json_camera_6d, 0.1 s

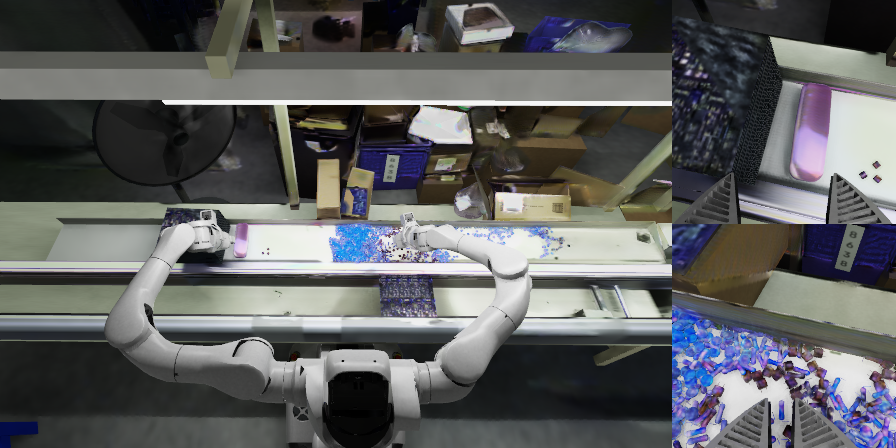R 261 59 1579, -12 4 99, 97 -19 13, 16. L -425 70 1398, -10 11 99, 98 -16 11, 71. Camera 1381, 0 -56 -83
{"right": {"position": [0.261, 0.059, 1.579], "rotation": [-0.193, -0.981, 0.017, 0.973, -0.190, 0.129], "gripper": 0.016}, "left": {"position": [-0.425, 0.070, 1.398], "rotation": [-0.173, -0.980, 0.095, 0.980, -0.162, 0.114], "gripper": 0.071}}

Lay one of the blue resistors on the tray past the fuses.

{"right": {"position": [0.258, 0.059, 1.590], "rotation": [-0.191, -0.982, 0.012, 0.973, -0.188, 0.131], "gripper": 0.016}, "left": {"position": [-0.425, 0.070, 1.398], "rotation": [-0.173, -0.980, 0.095, 0.980, -0.162, 0.114], "gripper": 0.072}}
